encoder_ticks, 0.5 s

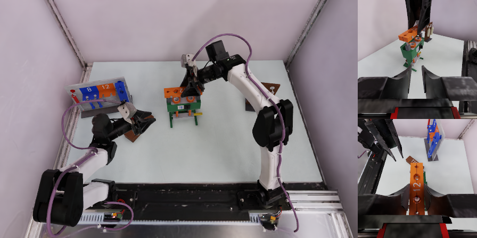R joints 25 118 112 -49 -60 -51, 381 15 241, -10 91 -41, 99 11 0, 38. L joints -7 65 18 46 50 1, 285 142 198, 55 -83 0, -83 -55 0, 28. Camera -179 16 960, 51 2 -86, 1 -100 -1
2328,3387,3324,1486,1363,1466,38,1972,2791,2251,2574,2612,2060,28

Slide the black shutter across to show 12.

2328,3381,3302,1498,1364,1465,0,1972,2791,2251,2574,2612,2060,28
